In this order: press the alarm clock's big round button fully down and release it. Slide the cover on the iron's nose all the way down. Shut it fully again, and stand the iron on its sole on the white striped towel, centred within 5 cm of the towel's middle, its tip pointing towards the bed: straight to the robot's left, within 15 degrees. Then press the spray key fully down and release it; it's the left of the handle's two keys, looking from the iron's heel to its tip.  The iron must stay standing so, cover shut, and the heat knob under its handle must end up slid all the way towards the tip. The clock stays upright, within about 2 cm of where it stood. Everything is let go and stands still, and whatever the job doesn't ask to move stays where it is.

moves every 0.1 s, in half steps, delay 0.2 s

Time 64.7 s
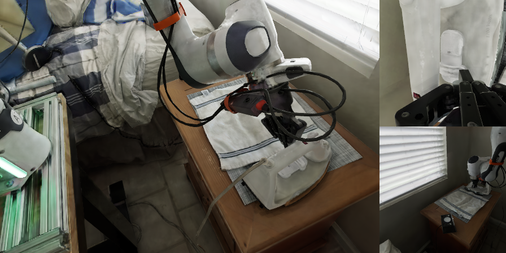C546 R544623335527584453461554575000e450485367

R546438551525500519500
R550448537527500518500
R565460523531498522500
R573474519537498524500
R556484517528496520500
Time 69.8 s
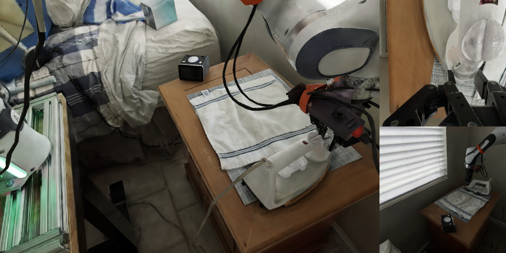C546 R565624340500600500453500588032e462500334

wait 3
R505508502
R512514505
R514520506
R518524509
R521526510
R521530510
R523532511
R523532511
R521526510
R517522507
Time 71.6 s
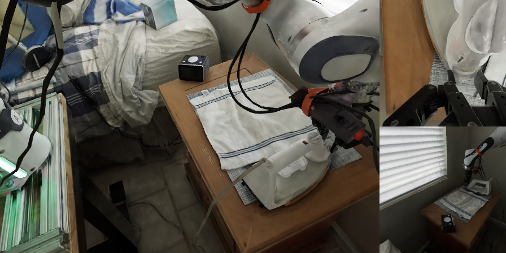C546 R567628341500600500452500588032e463505335

R508508503
R503500501
R496494497
R491486496
R487480493
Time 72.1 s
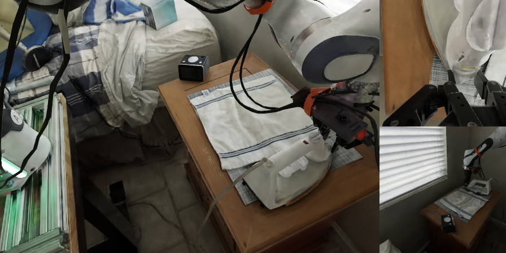C546 R568628341499600500452500588032e463507335

R482474491
R478466488
R478466488
R478466488
R478468488
R481470489
R481474489
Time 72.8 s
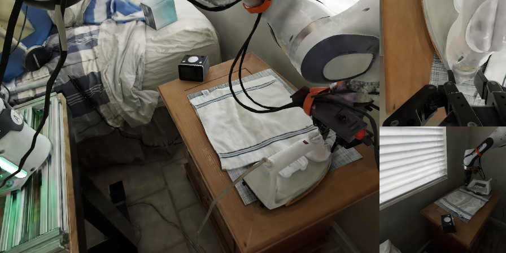C546 R568628341499600500452500588032e463506335

R479480495
R477492498
R475504504
R478512505
R480516505
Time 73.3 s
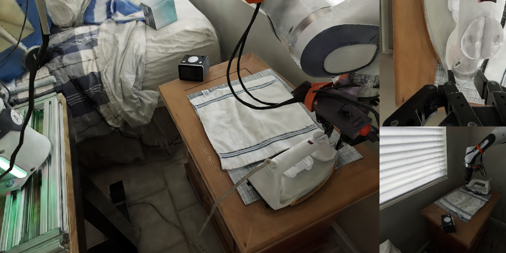C546 R568622339502600500453501588032e462500334

R485516505
R491514505
R495512503
R497508504
R501506502
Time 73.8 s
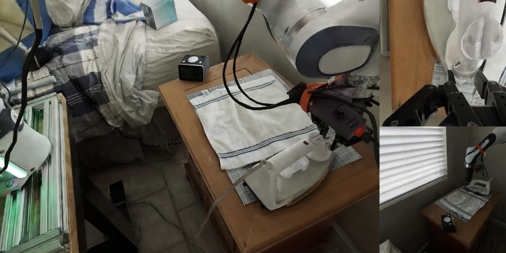C546 R565623339501600500453500588032e462499334

R501506502
R501506502
R503504501
R504504503
R505504502
R505504502
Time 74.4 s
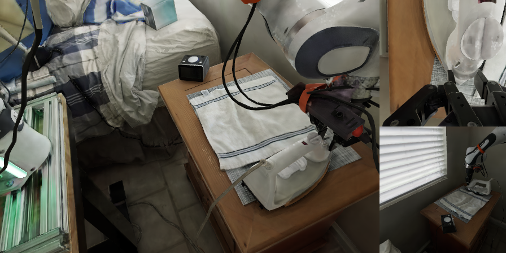C546 R564624340500600500452500588032e462499334

R507502501
R505502502
R505502502
R505500502
R504500500501502497530
R504500500501502497530
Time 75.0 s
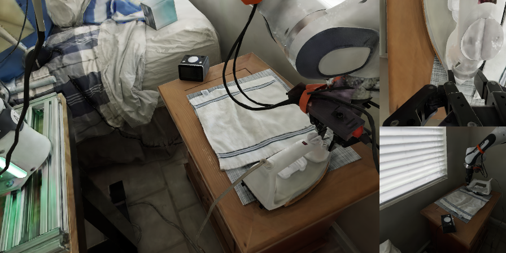C546 R564624340499600500452500588032e462499334

R504500500501502497530
R504500500501502497523
R505500497499502498514
R505500497499500498506
R504500498
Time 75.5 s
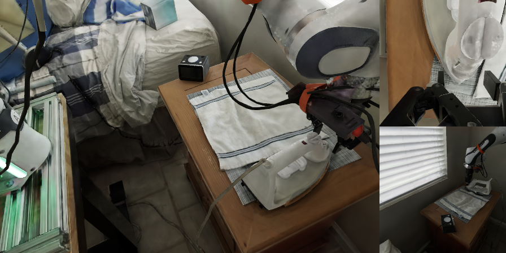C546 R565624340499600500453500588059e462500335

hold
hold
hold
hold
hold
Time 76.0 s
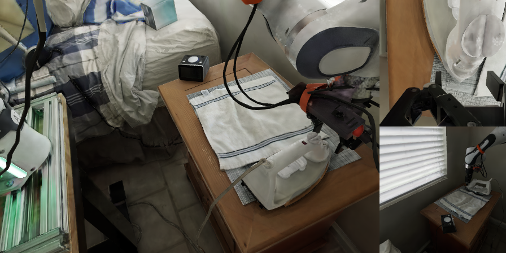C546 R565624340500600500453500588062e462499334

hold
R492486493
R483470488
R471456483
R460444478
R438444471501500502500
R422450466
R403462459
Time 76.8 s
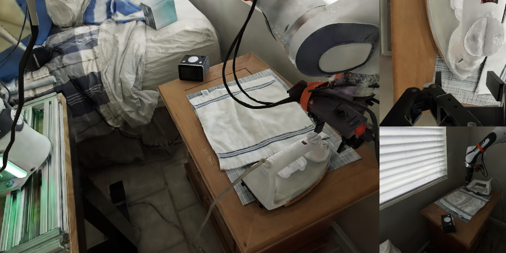C546 R565621339501600500453501588062e461497334

R394474459
R409478470
R415480474
R422480479
R427480479
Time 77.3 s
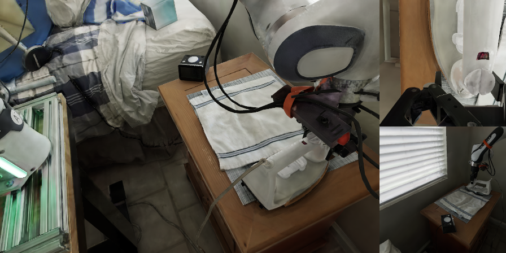C546 R556618333501600500455500589062e457487331

R434480480
R442480482
R447480484
R452480489
R454480490
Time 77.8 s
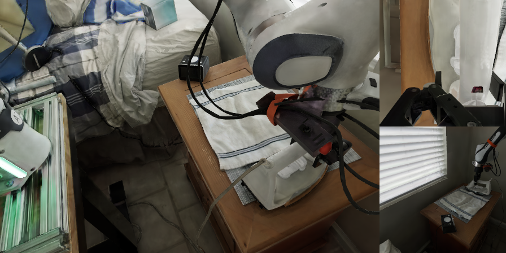C546 R548618329501600500455500589062e454481329

R456480489
R456480489
R461482490
R467482492
R471482497
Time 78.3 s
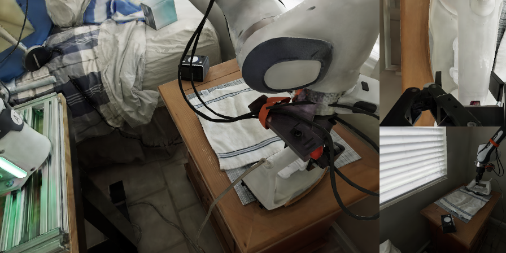C546 R544618327500600500454500589062e453479329

R474482497
R477482498
R479482497
R483486497
R489492501
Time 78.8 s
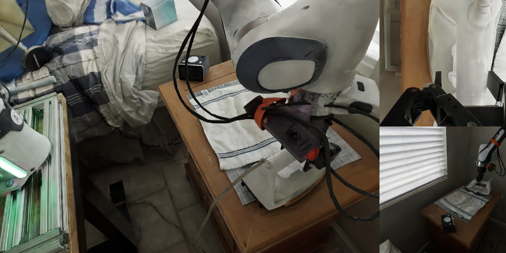C546 R542617327500600500453500588062e452477328

R496500502
R501504502
R504506503
R505506502
R505504502
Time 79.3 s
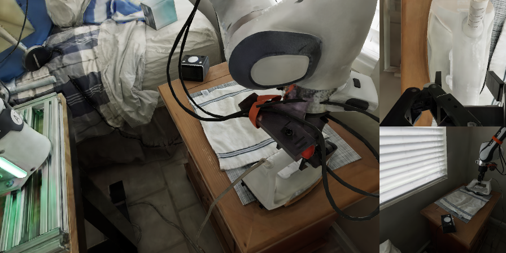C546 R539615326500600500453500588062e450474328

R505504502
R505504502
R505504502
R505504502
R505504502
R505504502
R505504502
R505504502
R505504502
R505504502
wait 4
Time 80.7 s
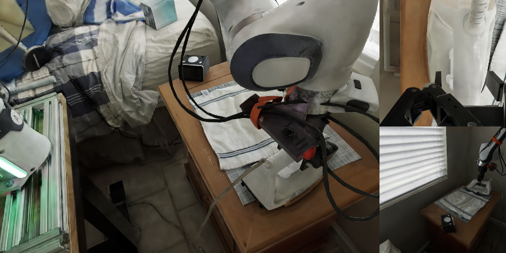C546 R540616326500600500453500588062e451475328

hold
hold
R497498499498500501460
R497498499498500501460
R497498499498500501460
R497498499498500501460
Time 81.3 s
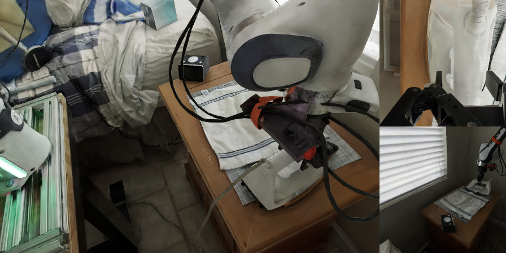C546 R540616326500600500453500588060e451475328

R497498499498502501460
R497498499498502501465
R497498499498502501465
R497498499498502501465
hold
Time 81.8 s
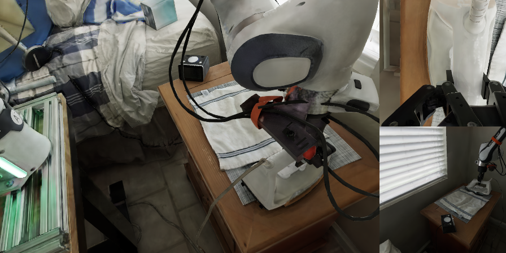C546 R540616327500600500453500588035e451475328

hold
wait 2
R498478496
R498456496
R497434504500494500490
R497412508500488500490
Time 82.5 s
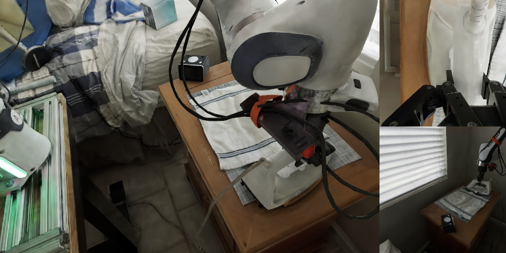C546 R540616327500600500454500589035e451475329

R497414526501474497490
R494424541501460497490
R488440556501450497490
R481454564501444497490
R479462565501440497490
